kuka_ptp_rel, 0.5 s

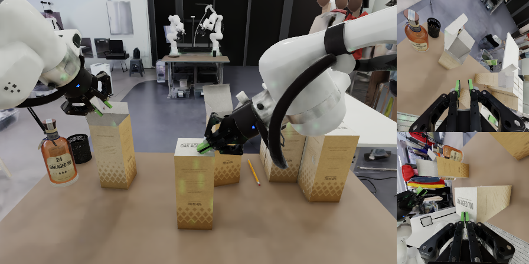R joints 70 -21 -29 -140 57 153 -3, 403 0 264, 12 78 -61, 1 -61 -79, 0. L joints -15 -43 -2 -150 9 151 -67, 467 273 343, 67 -12 -73, 49 -68 55, 21. Camera -159 -14 580, 90 4 -43, 5 -100 0

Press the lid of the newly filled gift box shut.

R: PTP_REL {A1 -8.42, A2 1.89, A3 10.61, A4 5.07, A5 -22.77, A6 -6.59, A7 27.33}
R: GRIP(0.0)
L: PTP_REL {A1 11.96, A2 6.39, A3 -6.38, A4 8.62, A5 -3.75, A6 -9.17, A7 -22.02}
L: GRIP(30.4)
